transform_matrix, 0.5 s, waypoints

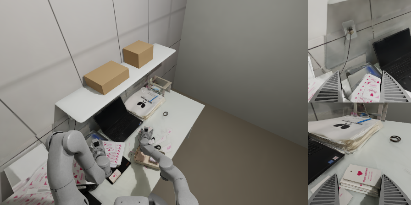R 791 -38 23, 83 -6 -56, -7 -100 0, 103. L 469 353 328, 70 52 -49, 49 -85 -20, 99. Camera -63 -61 1311, 70 -3 -72, -1 -100 3
right matrix: 0.558 -0.073 0.827 0.791 -0.044 -0.997 -0.059 -0.038 0.829 -0.004 -0.560 0.023; gripper: 0.103
left matrix: 0.523 0.493 0.695 0.469 0.102 -0.846 0.523 0.353 0.846 -0.203 -0.493 0.328; gripper: 0.099

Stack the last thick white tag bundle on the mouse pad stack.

right matrix: 0.558 -0.070 0.827 0.789 -0.041 -0.998 -0.057 -0.040 0.829 -0.002 -0.559 0.019; gripper: 0.104
left matrix: 0.525 0.496 0.692 0.468 0.104 -0.844 0.527 0.354 0.845 -0.204 -0.494 0.329
